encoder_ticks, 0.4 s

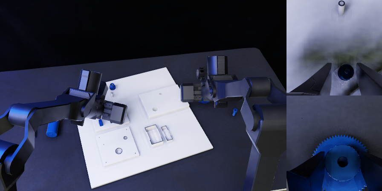R joints -7 113 62 1 0 0, 474 -304 24, 64 -7 -76, -11 -99 0, 29. L joints -24 115 69 -6 0 0, 448 51 31, 56 -25 -79, -41 -91 -1, 23. Camera -109 -10 734, 65 -8 -76, -14 -99 -1
1973,3330,2753,2056,2047,2046,29,1772,3352,2829,1979,2045,2051,23

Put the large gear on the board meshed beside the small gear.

1974,3302,2768,2013,2048,2046,22,1794,3231,2801,1872,2049,2049,25
